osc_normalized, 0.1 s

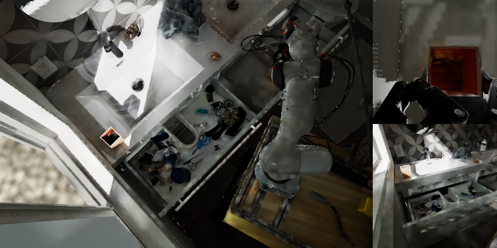R 169 -587 -201, 15 47 -87, 95 -30 0, 72. Camera 266 345 1240, 14 -26 -95, -88 -48 0

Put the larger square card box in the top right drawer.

[0.000, 0.000, 0.000, 0.000, 0.000, 0.000, 0.25]
